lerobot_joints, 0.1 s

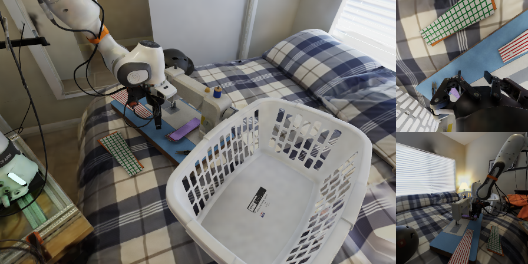R joints -18 26 2 -129 -2 153 25, 508 -141 114, -4 2 -100, 62 79 -1, 68. Camera 91 -713 732, 55 45 -70, 65 -76 2
{"j1.pos": -17.8, "j2.pos": 26.2, "j3.pos": 2.0, "j4.pos": -128.9, "j5.pos": -1.6, "j6.pos": 153.4, "j7.pos": 24.5, "grip.pos": 81}

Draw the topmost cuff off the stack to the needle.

{"j1.pos": -23.8, "j2.pos": 28.1, "j3.pos": 4.3, "j4.pos": -123.8, "j5.pos": -3.6, "j6.pos": 148.7, "j7.pos": 7.8, "grip.pos": 78}
